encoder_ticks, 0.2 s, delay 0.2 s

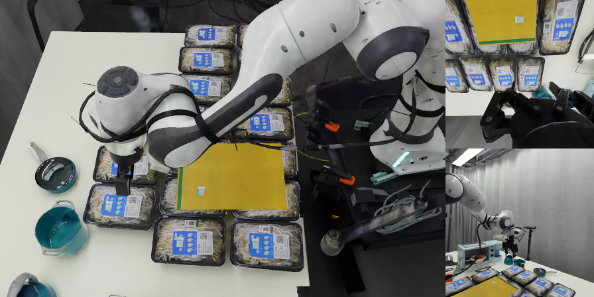R joints 23 38 -8 -81 2 127 17, 727 215 203, 14 -1 -99, 1 100 -1, 87. Camera 485 667 1036, 2 -54 -84, -100 -4 0
2309,2485,1961,1127,2073,3496,2245,87

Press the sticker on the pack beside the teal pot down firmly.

2314,2445,1960,1079,2071,3508,2242,88
